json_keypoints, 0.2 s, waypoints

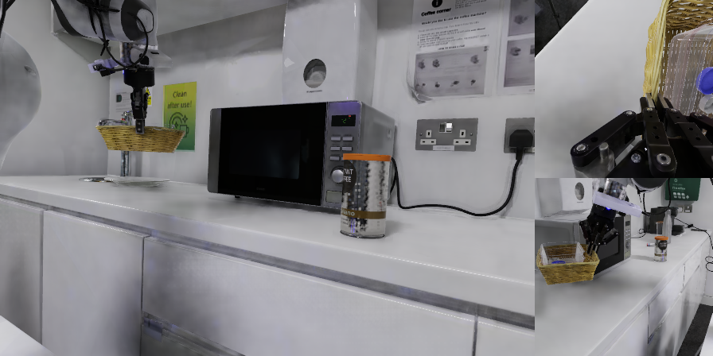R 492 349 185, 22 24 -95, 63 70 32, 8. Camera -75 -448 116, 83 56 -5, 56 -83 5
{"arm": {"points": [465.7, 320.9, 299.1, 483.0, 339.4, 181.0, 500.7, 359.0, 189.9]}}

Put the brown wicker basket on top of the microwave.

{"arm": {"points": [470.5, 314.9, 379.4, 491.5, 332.8, 262.2, 505.9, 345.5, 268.4]}}
